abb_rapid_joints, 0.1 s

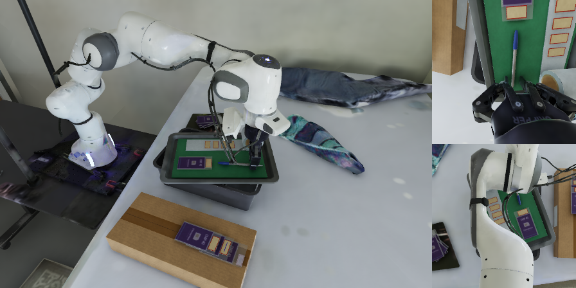R joints 2 35 -10 -72 6 107 -23, 727 -63 139, -2 0 -100, -24 97 1, 35. Camera 805 -671 714, -25 73 -64, 95 32 0
MoveAbsJ [1.8,35.2,-9.7,-71.6,6.0,106.7,-23.2], vmax, fine, tool0;
g_MoveTo 34.7;

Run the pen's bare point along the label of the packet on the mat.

MoveAbsJ [1.9,34.8,-9.7,-73.2,5.9,108.3,-23.3], vmax, fine, tool0;
g_MoveTo 33.8;
